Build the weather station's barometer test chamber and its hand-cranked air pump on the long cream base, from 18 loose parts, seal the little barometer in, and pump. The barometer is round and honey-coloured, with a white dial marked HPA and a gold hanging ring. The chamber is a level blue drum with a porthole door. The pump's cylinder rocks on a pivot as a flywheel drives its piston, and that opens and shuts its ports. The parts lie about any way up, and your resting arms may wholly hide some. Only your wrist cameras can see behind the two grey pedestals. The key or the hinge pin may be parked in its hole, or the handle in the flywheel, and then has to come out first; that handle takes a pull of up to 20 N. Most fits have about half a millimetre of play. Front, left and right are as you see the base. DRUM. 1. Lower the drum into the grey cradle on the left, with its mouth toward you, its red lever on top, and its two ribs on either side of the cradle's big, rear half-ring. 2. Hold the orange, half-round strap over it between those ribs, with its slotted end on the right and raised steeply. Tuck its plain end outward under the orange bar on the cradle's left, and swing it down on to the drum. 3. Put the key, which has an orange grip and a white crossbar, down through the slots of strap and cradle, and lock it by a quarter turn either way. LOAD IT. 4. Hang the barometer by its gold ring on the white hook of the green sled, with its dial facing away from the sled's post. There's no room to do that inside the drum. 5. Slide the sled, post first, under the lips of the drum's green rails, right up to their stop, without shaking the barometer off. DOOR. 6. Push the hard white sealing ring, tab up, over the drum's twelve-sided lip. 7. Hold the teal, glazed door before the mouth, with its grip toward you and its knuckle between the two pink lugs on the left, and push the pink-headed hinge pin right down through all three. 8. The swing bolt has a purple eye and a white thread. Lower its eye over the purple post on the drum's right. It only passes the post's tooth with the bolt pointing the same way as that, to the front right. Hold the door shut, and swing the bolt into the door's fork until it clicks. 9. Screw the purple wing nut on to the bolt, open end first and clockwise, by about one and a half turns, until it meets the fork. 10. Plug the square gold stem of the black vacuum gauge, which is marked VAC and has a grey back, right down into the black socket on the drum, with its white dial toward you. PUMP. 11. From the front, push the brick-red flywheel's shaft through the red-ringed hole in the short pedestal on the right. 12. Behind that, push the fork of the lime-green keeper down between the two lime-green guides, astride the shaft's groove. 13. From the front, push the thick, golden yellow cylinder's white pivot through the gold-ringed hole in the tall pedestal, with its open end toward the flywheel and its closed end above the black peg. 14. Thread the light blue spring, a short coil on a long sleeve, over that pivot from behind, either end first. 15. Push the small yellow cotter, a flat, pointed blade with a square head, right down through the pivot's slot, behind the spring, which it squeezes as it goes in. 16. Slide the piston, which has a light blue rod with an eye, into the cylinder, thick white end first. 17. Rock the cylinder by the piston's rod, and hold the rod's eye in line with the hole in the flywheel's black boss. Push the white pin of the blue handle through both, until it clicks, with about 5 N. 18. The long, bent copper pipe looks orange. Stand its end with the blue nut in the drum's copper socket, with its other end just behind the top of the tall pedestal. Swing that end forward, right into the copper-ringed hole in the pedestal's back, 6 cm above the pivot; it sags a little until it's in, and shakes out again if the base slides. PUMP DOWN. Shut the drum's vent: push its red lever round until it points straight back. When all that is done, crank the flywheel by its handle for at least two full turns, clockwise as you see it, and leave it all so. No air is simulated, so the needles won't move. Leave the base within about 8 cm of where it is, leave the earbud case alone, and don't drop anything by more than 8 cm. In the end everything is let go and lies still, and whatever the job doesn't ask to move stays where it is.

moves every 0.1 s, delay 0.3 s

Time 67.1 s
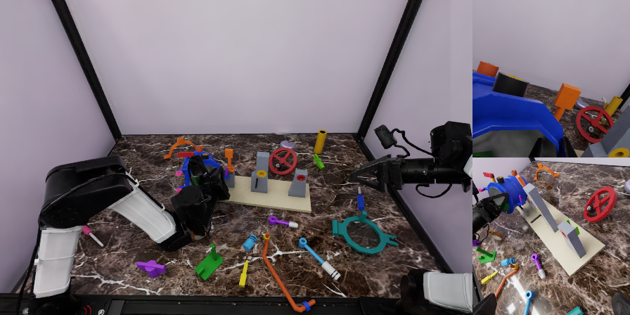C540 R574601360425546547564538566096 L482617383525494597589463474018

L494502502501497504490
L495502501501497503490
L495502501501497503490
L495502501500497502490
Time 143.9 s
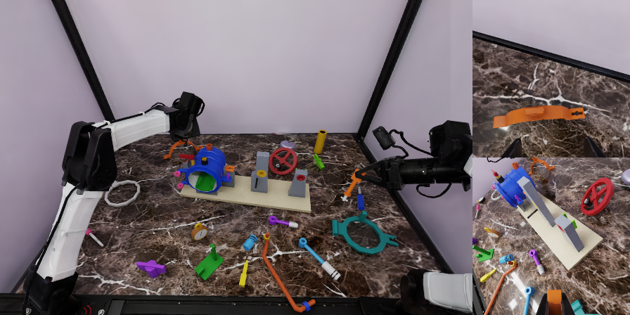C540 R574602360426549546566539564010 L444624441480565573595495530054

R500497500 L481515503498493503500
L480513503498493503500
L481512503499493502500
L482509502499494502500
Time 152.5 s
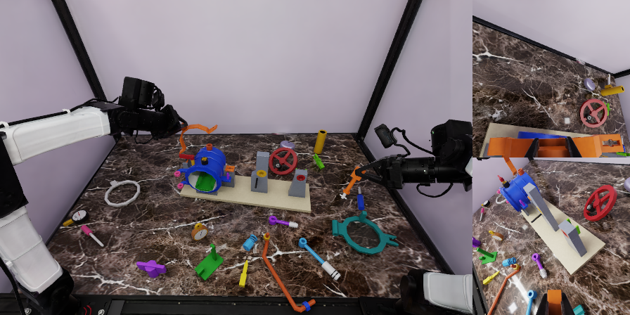C540 R574600360425547547565539565010 L454597410551554567577437493023

L508489490505505493490
L508490491504504494490
L507490491504504494490
L506489491504504494490
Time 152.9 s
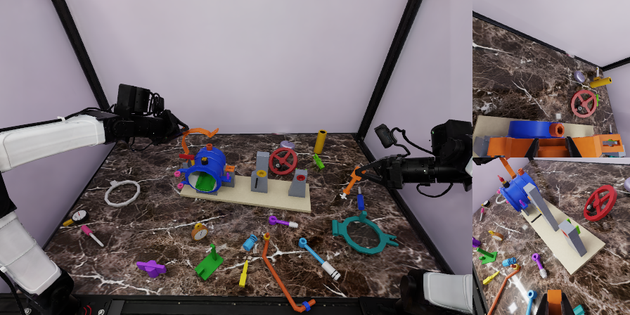C540 R574600360425547547565539565010 L456598407557550565573433489023

L506488491504504494490
L506485492504503495490
L505485493503503495490
L505485493503502496490
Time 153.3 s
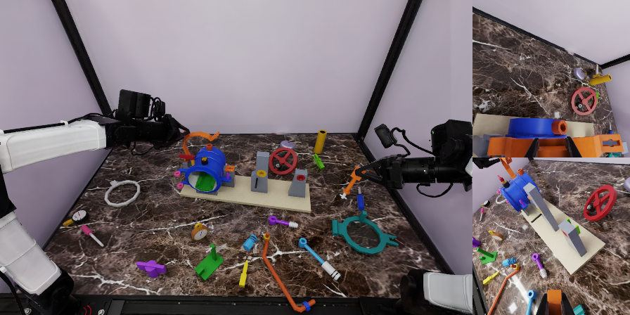C540 R574600360425547547565539565010 L456600406558549565572431487023

L505485493503502496490
L504486493503502496490
L504486494503502496490
L504490496502502497490
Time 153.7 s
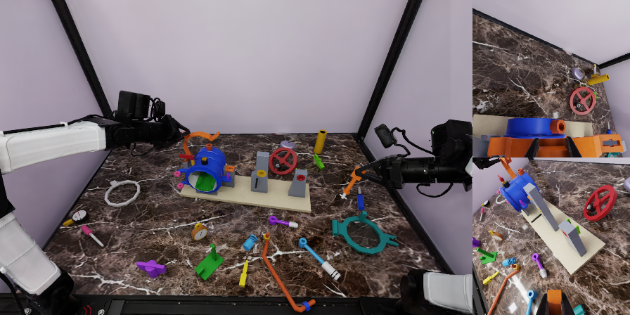C540 R574600360425547547565539565010 L456600406559548565571431487023

L503495498
L502502499
L501503500
L500504501
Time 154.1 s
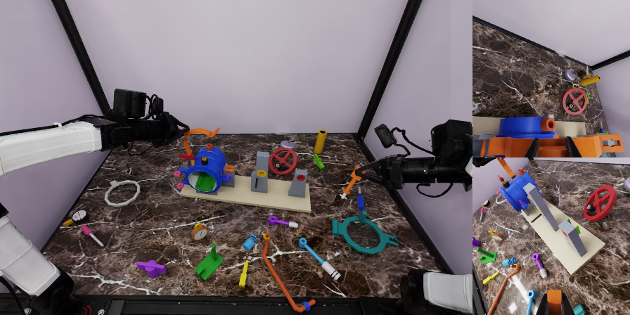C540 R574600360425547547565539565010 L457596405562544565568429483023

L500503501
L499504501
L499503501
L500503501
L500503501
L499503501
L499503501
L501504501
L502505502501499500490
L502507502
L503509501
L502511501500499500490
L502511501
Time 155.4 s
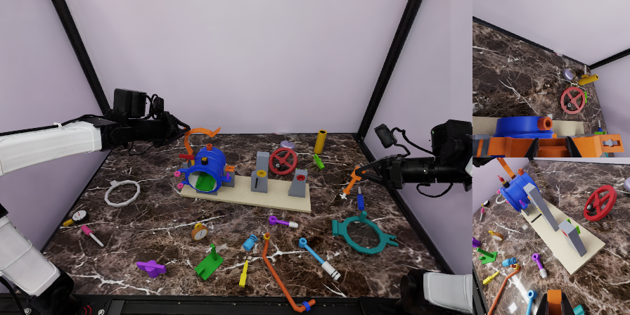C540 R574600360425547547565539565010 L458596404562544565568429483023

L501509502
L501510502499499501490
L502510502
L502509503
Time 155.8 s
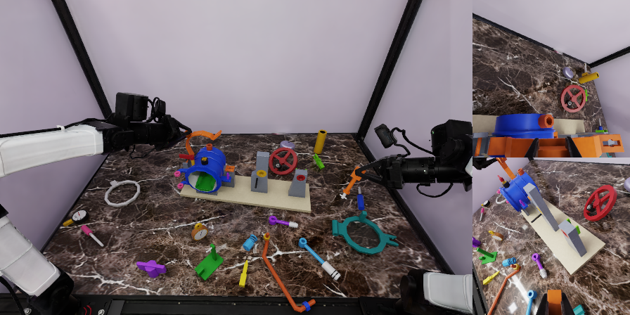C540 R574600360425547547565539565010 L459599403563544564568428483023

L501509503
L500507503
L499506503
L499506503
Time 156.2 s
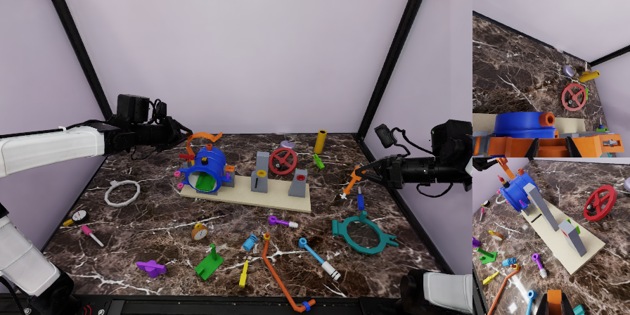C540 R574600360425547547565539565010 L460600403563544563568429483023

L499506503
L499505503
L499504502
L499501502
hold
